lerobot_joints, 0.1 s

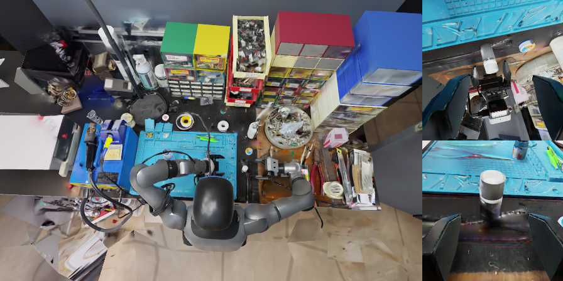R joints -66 -79 108 19 91 -57 76, 223 -157 27, 1 95 -31, 100 1 6, 59. L joints -154 60 -130 -41 81 -14 7, 212 -23 96, 25 -64 -73, 96 6 28, 57. Camera -30 11 1007, 36 2 -93, 5 -100 0
{"right_j1.pos": -66.4, "right_j2.pos": -79.4, "right_j3.pos": 107.9, "right_j4.pos": 19.1, "right_j5.pos": 90.8, "right_j6.pos": -56.6, "right_j7.pos": 76.2, "right_grip.pos": 73, "left_j1.pos": -153.5, "left_j2.pos": 59.8, "left_j3.pos": -130.1, "left_j4.pos": -40.8, "left_j5.pos": 81.1, "left_j6.pos": -13.6, "left_j7.pos": 7.5, "left_grip.pos": 70}

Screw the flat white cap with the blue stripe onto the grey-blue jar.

{"right_j1.pos": -73.2, "right_j2.pos": -81.8, "right_j3.pos": 107.8, "right_j4.pos": 19.8, "right_j5.pos": 77.3, "right_j6.pos": -56.1, "right_j7.pos": 70.1, "right_grip.pos": 74, "left_j1.pos": -150.2, "left_j2.pos": 68.0, "left_j3.pos": -133.0, "left_j4.pos": -44.4, "left_j5.pos": 64.1, "left_j6.pos": -11.4, "left_j7.pos": 1.7, "left_grip.pos": 71}
